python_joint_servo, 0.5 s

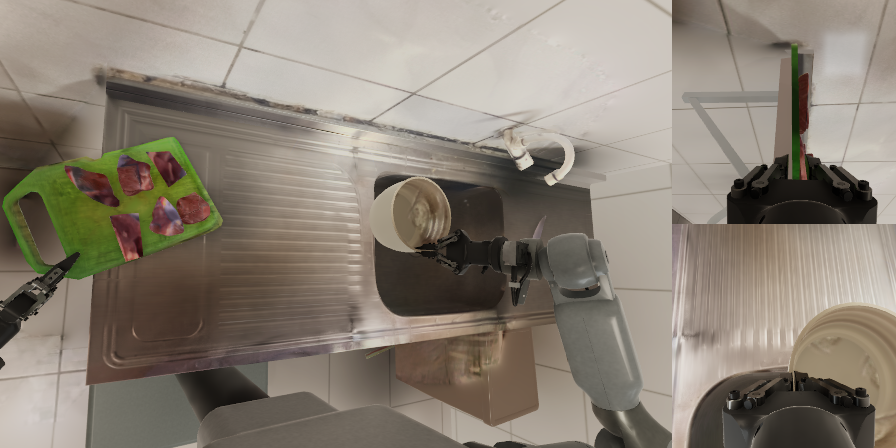R joints 21 -10 -55 115 21 -16 -77, 326 -352 260, 8 33 -94, 100 -3 7, 4. L joints 73 -15 29 -87 -133 2 68, 304 289 136, 77 -64 0, 0 0 100, 22. Camera 286 223 903, 12 -49 -86, 0 -87 50
right.servo_j([0.359, -0.169, -0.952, 2.007, 0.363, -0.278, -1.350])
right.gripper.move(0.004)
left.servo_j([1.266, -0.258, 0.508, -1.520, -2.316, 0.031, 1.189])
left.gripper.move(0.022)

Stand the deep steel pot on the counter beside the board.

right.servo_j([0.323, 0.203, -0.914, 2.012, 0.349, -0.498, -1.277])
right.gripper.move(0.000)
left.servo_j([1.284, -0.266, 0.510, -1.560, -2.336, -0.015, 1.167])
